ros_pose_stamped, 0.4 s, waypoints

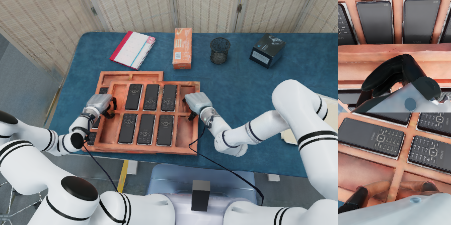R 386 66 77, -17 55 -82, 96 28 -1, 16, tips -5 96 116, -14 116 143, -18 83 83, -33 84 73, -48 86 62. L 388 372 75, -2 -33 -94, 100 -3 -1, 14, tips 7 96 112, 26 112 141, 33 80 94, 46 78 77, 62 74 66. Camera 3 2 889, 43 15 -89, 9 -99 -12
right_pose: {position: {x: 0.3855, y: 0.0660, z: 0.0769}, orientation: {x: -0.574, y: -0.762, z: -0.178, w: 0.243}}
right_gripper: {position: 0.0162}
right_thumb: {thumb_x: -0.0047, thumb_y: 0.0959, thumb_z: 0.1165}
right_index: {index_x: -0.0141, index_y: 0.1158, index_z: 0.1432}
right_middle: {middle_x: -0.0183, middle_y: 0.0831, middle_z: 0.0833}
right_ring: {ring_x: -0.0334, ring_y: 0.0844, ring_z: 0.0726}
right_little: {little_x: -0.0476, little_y: 0.0858, little_z: 0.0621}
left_pose: {position: {x: 0.3879, y: 0.3725, z: 0.0753}, orientation: {x: 0.706, y: 0.688, z: -0.124, w: 0.113}}
left_gripper: {position: 0.0141}
left_thumb: {thumb_x: 0.0072, thumb_y: 0.0961, thumb_z: 0.1120}
left_index: {index_x: 0.0260, index_y: 0.1118, index_z: 0.1414}
left_middle: {middle_x: 0.0326, middle_y: 0.0796, middle_z: 0.0936}
left_ring: {ring_x: 0.0456, ring_y: 0.0784, ring_z: 0.0773}
left_little: {little_x: 0.0620, little_y: 0.0744, little_z: 0.0664}

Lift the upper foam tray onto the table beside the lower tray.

right_pose: {position: {x: 0.3811, y: -0.0886, z: 0.0780}, orientation: {x: -0.572, y: -0.764, z: -0.180, w: 0.238}}
right_gripper: {position: 0.0000}
right_thumb: {thumb_x: -0.0047, thumb_y: 0.0958, thumb_z: 0.1167}
left_pose: {position: {x: 0.3837, y: 0.2198, z: 0.0771}, orientation: {x: 0.704, y: 0.689, z: -0.122, w: 0.120}}
left_gripper: {position: 0.0000}
left_index: {index_x: 0.0259, index_y: 0.1116, index_z: 0.1413}
